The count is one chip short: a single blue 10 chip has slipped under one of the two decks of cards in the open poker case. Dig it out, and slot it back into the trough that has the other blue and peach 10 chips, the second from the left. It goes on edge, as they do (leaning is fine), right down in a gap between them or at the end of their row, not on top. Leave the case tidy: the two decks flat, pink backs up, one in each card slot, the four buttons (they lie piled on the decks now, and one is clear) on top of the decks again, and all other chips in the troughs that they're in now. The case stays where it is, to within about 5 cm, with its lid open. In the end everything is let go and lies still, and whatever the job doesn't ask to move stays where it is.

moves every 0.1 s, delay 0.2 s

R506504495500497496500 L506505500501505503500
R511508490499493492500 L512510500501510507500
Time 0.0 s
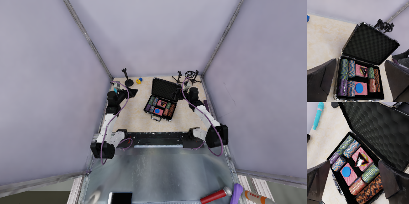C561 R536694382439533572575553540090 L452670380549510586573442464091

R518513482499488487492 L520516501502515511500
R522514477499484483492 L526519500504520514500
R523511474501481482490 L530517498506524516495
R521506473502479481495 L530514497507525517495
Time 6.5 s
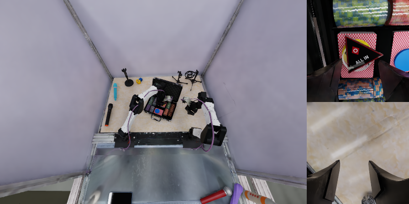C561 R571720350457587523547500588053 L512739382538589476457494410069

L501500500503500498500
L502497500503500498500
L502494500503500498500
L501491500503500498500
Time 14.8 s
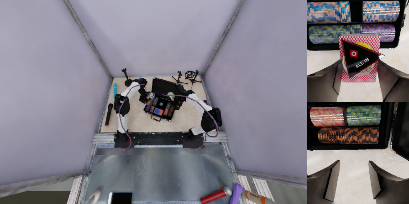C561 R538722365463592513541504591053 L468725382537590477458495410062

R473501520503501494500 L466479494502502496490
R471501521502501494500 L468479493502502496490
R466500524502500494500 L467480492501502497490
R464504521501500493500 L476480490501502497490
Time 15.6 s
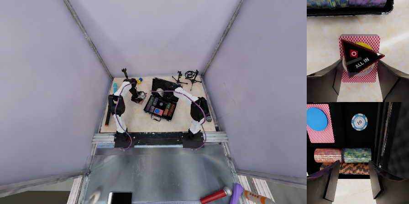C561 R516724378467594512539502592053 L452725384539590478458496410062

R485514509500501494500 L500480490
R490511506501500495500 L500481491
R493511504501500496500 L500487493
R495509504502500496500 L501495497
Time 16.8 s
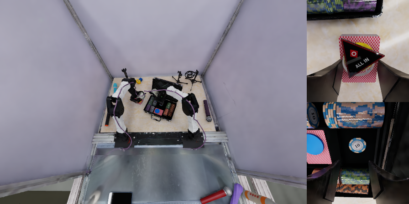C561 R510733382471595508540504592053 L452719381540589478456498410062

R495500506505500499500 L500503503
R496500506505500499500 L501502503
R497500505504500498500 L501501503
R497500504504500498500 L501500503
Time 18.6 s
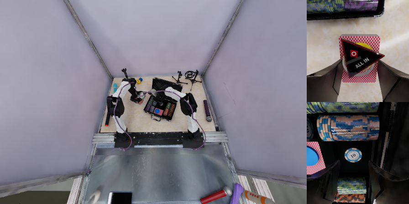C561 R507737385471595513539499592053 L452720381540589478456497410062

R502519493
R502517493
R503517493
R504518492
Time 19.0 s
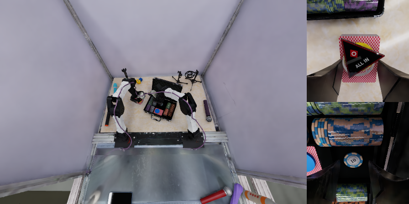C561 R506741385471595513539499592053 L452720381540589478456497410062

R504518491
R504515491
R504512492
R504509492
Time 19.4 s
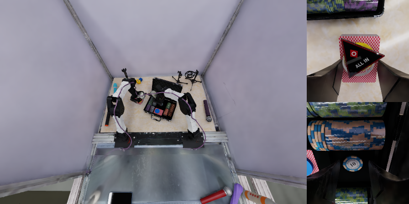C561 R506743385471595514539499592053 L452720381540589478456497410062

R504509491
R504509491
R504509491
R504508492
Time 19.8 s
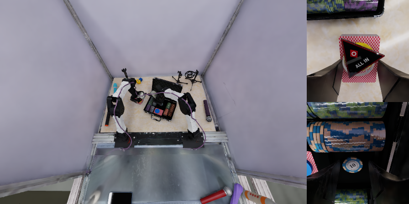C561 R506744385471595514539498592053 L452720381540589478456497410062

R502505494
R502505494
R502505494
R502505494
R502505494
R502505494
R502505494
R502505494
R502505494
R502505494
R503505494498500499479
R502505494498500499479
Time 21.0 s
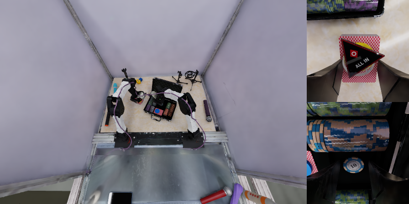C561 R506744384472595513539499592053 L452720381540589478456497410062

R503504496499500499484
R504505496499500499494
R504505496499501499494
R504505496499500499494
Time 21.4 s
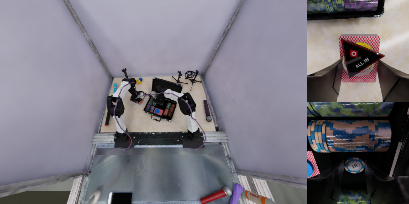C561 R506744384471595513539499592039 L452720381540589478456497410062

R504497496498500498504
R504490496
R504479495498500499500
R505467494499500500500
R506453493500501501500
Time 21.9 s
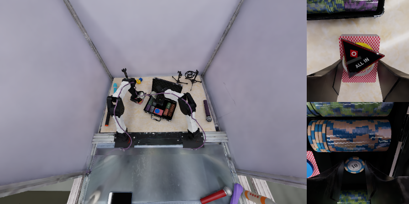C561 R506744383471595513539499592039 L452720381540589478456497410062

R505439495502501504500
R502434499504501506500
R507432497507502509500
R515438492507503510500
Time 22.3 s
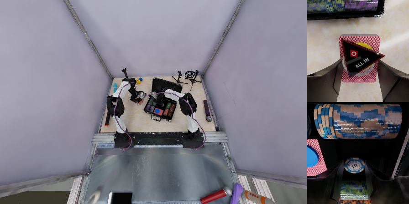C561 R509737380473596510539501592039 L452720381540589478456497410062

R528452483506504511500 L506500500
R537465478506505511500 L511501500
R539475481506506512500 L515501500
R536478487508506513500 L525502501
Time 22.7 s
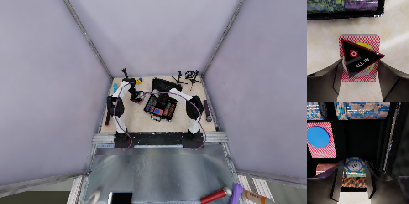C561 R515727374468594514540500592039 L452720381540589478456497410062

R531477490510505514500 L532503502
R531477490511504515500 L537504503
R519478496510502512500 L528506503
R520478496510502512500 L530509503
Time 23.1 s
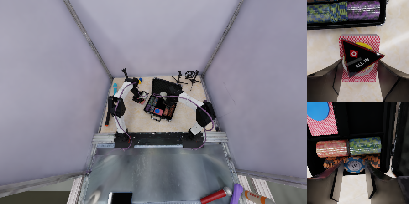C561 R529725366463591520548501588039 L460718381539589479455499411062

R521480495510501512500 L533512504497497500490
R531483487509502513500 L540514504497497500490
R524482493509502511500 L534516504497498500490
R522480493510501511500 L534518503496498500490
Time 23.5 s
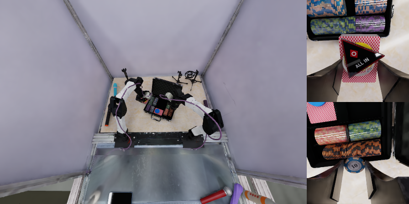C561 R538724362457587526552501585039 L469717381540590481455501411062

R522482490509500511500 L534517503496497500490
R530485483509501511500 L541516505497498500490
R524485488508500509500 L533516502497498500490
R522485485507499509500 L536517501497499500490
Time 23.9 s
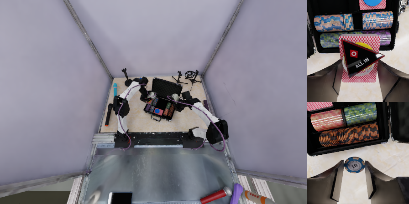C561 R548721358452581534557499582039 L478718381540590480456500410062

R523488481506498510500 L536517502497498501490
R529490476505499511500 L542517504497498501490
R529488475506499510500 L548518502497498501490
R521487476506496510500 L549520500496498502490
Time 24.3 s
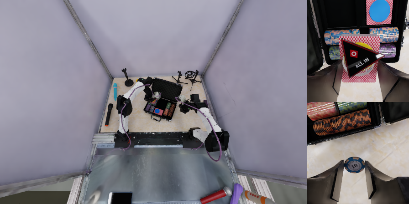C561 R558719355449575542562498578039 L489718381541589481455501411062

R513490478505494509500 L542519500496497502490
R503492483503494508500 L539522501496497502490
R494493488503493506500 L534525500496497503490
R490492492503494506500 L525524500496498503490
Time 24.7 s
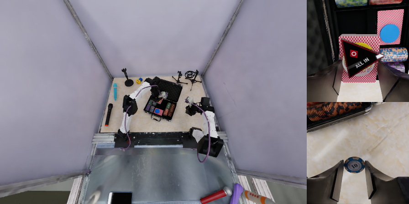C561 R568718350447571547565499576039 L503718382542589481455502411062

R491492494502495505500 L518530500497498503490
R493492496502497504500 L511534500497498504490
R493492497502497504500 L509536502497498503490
R495492498502498503500 L508537502498499503490
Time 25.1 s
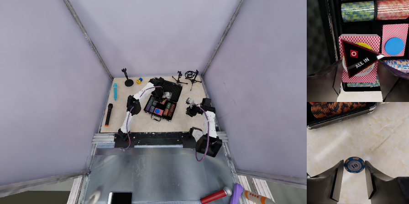C561 R566718349444570544562500579039 L510721381542588480456500410062

R497493499502499502500 L507540502498499504490
R499495501 L505540501497500504490
R501496502 L505538501498500504490
R502497503 L504539502498500503490
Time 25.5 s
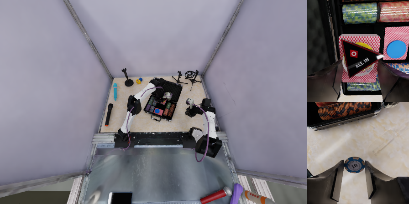C561 R565717347441568544560501580039 L511723382542588480456500410062

R502497503 L503538501498500503490
R502497503 L503537501498500503490
R502497503 L503535501498500503490
R502498502 L503533501498500503490
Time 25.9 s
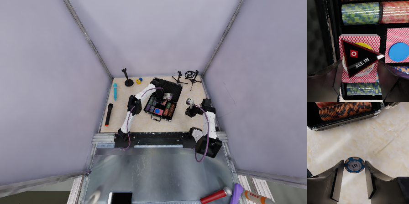C561 R565716348441567544560500580039 L511727382542588479456500410062

L502532500498500503490
L502530499498500504490
L501529499498500504490
L501528499498500503490
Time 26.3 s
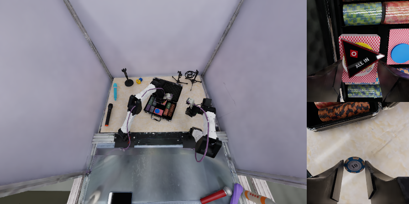C561 R565716348441567545560499580039 L512728382542588480456500410062

L501528499498500503490
L501526499498500503490
L501518500499499503490
L501507501
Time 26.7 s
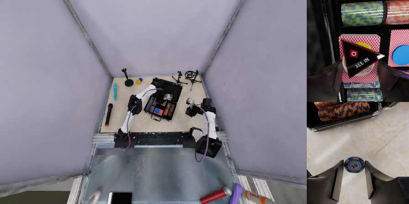C561 R565716348441567545560499580039 L512735382540589478456497410062

L500497502
L499494501
L498495500
L498495500
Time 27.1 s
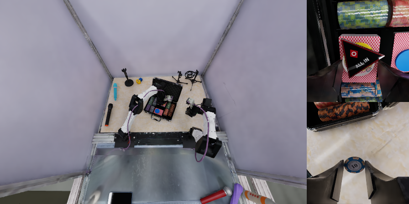C561 R565716348441567545560499580039 L512737382539589478457497410062

L499494500
L499493501
L500493501
L500493501
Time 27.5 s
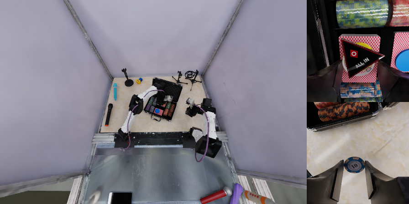C561 R565716348441567545560499580039 L512737382539589478457496410062

L500493501
L500498500
L499502499500498500490
L499503499
L500505500
L502506502
L502507502
L502508502
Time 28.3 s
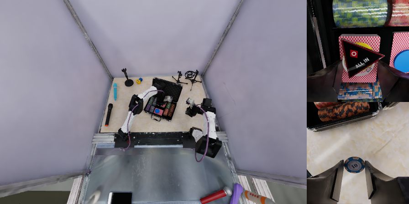C561 R565716348441567545560499580039 L511739381538590478458495409062

L502509502
L503509503
L503506503
L502506502
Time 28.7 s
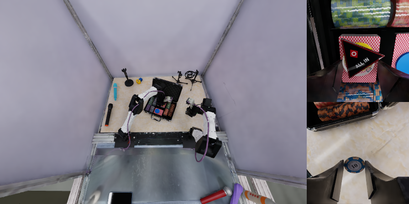C561 R565716348441567545560499580039 L512741381539590478459496409062

L501505501
L500505500
L500505500
L500505500
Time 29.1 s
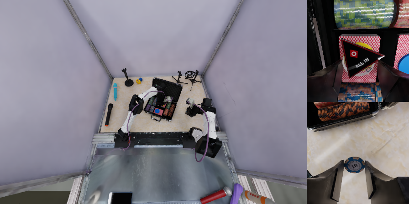C561 R565716348441567545560499580039 L512741382539589479459497409062

L500504500
L501503501
L501502501
hold
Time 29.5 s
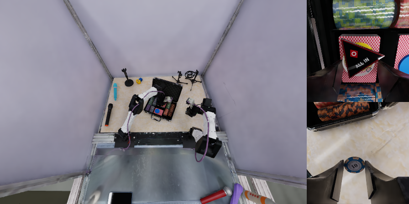C561 R565716348441567545560499580039 L512742382539589479459497409062

hold
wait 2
L500501500500500500514
L500502500500500500509
L500501500500500500507
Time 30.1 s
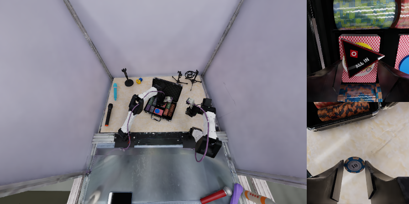C561 R565716348441567545560499580039 L512742382539589479459497409062

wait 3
L501494501
L501487502
L501477503
L501469503
L498462501499499501500
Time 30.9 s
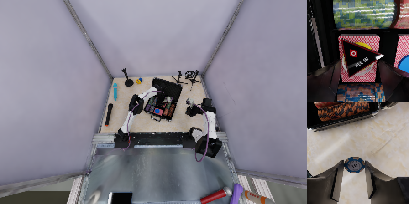C561 R565716348441567545560499580039 L512740382540589479459497409069

L493462498497497502500
L486467492494494504500
L482473488491492506500
L480477483487487506493
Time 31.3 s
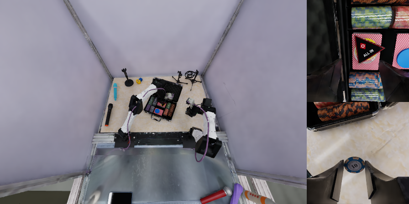C561 R565716348441567545560499580039 L515726385544588483460503408069

L480474483486483506493
L481480484486481506489
L482482484486482505493
R490499502502501502500 L486483486487483503495
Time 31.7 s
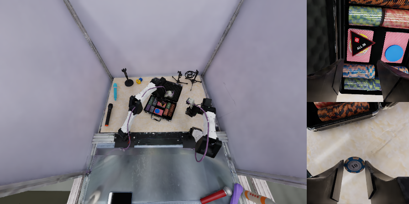C561 R565716348441567545560499580039 L511720381541589481473492404060

R480499504503502504500 L487480486489483502500
R467498507506505506500 L489477487489482501494
R457500509508506508500 L489473486489482500494
R459502511507509509500 L489474485489483500495
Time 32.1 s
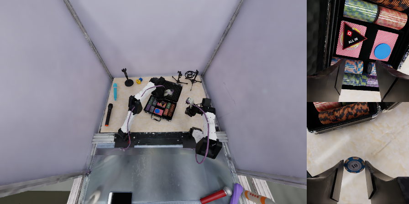C561 R561714349440565547560498580039 L508719379541589480486484402056

R461500517507512510500 L489475484489483500493
R461498522508514511500 L489476484488482500493
R459497523509514511500 L488478482488482501495
R458493525511515511500 L488480482487482501493
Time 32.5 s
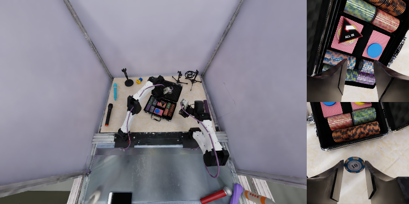C561 R547714348436557551561497579039 L507714378543588481502478402046

R458490527513517512500 L487481482487482501493
R458489529514517513500 L488481483487482501495
R458490529513518513500 L488481483487482501493
R459488529514518514500 L489481483487482501494
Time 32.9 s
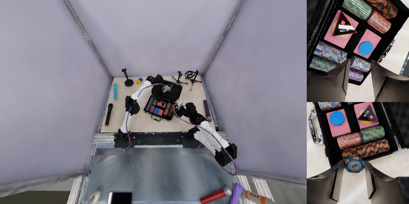C561 R532714350434549558565496576039 L505711375545587481518471406039

R458484528515517515500 L489481482487483501495
R457481526516516516500 L489481482487482501493
R459479525516516517500 L489481483487483501493
R463478522516515517500 L489482484488484501495
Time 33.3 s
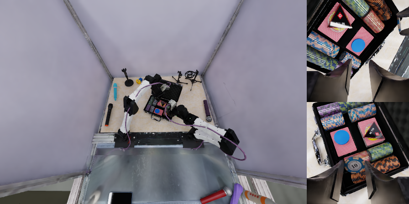C561 R518716354437541566571495570039 L503707373546587482532465412032

R470477519514513516500 L491484485489486500500
R476471517514512517500 L492489485490489500500
R480471515512510516500 L494492486492492500500
R481473512511508514500 L496493489494494499500
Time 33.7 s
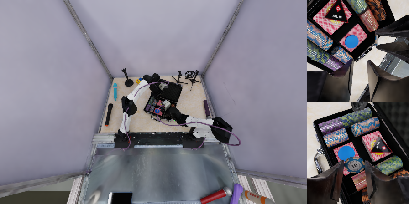C561 R507717358441532574577494564039 L501704370547586482545459421028

R483474510510507513500 L497493491495495499500
R483474509509506513500 L498493493496496498500
R484474508508505512500 L499493494497497498500
R485475507507504512500 L499493494497497498500
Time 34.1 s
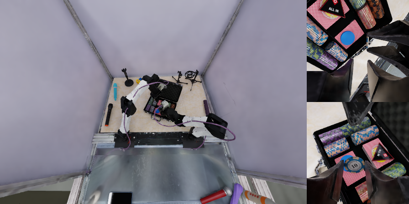C561 R503716360443526578580494560039 L500704369547586481549457424028

R485477506507504511500 L499493494497497498500
R487479504506504510500 L499493494498497498500
R490480503506503509500 L499493494498498497500
R493480502505503509500 L499492495498498497500
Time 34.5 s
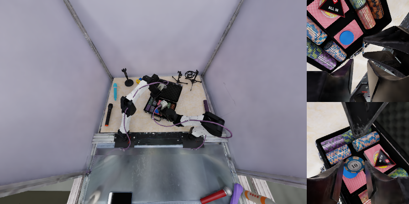C561 R500715361444523579581494559039 L500705368547586481551456426028

R495480503505503509500 L499492495499499497500
R495482502504502508500 L499493496
R495484501504502508500 L499495498
R495486501503502507500 L499498499
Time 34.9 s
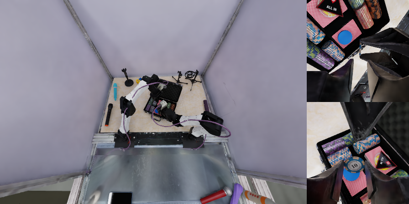C561 R500714362444520580581495558039 L500703367549585481550455426028

R496489501503501505500
R498493501501501503500 L500502500
R500496501 L500502500
L500502500
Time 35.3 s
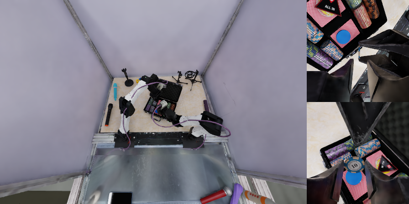C561 R499710362444515582583498556039 L500702367550585481550454427028

L500502500
L500502500
L500502500
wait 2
L500507497
L501512494
L501511494
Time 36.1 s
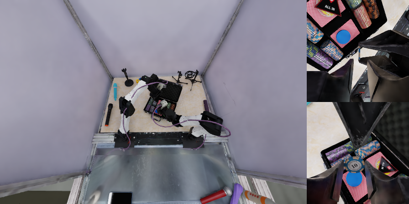C561 R499710362445515582583499556039 L500704366549585480551454427028

L503505495
L505500498504501497500
L506499497504501497500
L506498497504501498500
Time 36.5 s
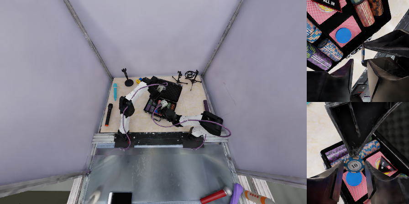C561 R499710362445515582583498556039 L499708365548585479552453429028

L507500497503501498500
L507502496503501499500
L506503495
L505501496503501499500
